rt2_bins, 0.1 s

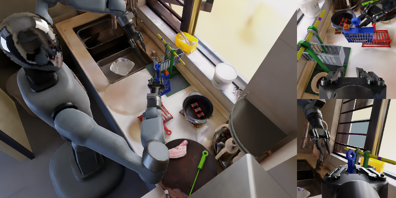R 532 -31 455, 63 77 1, 76 -62 19, 18. L 539 146 456, 18 -59 -79, -98 -14 -11, 34. Camera 57 -670 1413, 29 45 -84, 84 -54 0

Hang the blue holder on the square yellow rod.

0 141 113 130 138 128 126 255 128 128 128 128 128 128 171
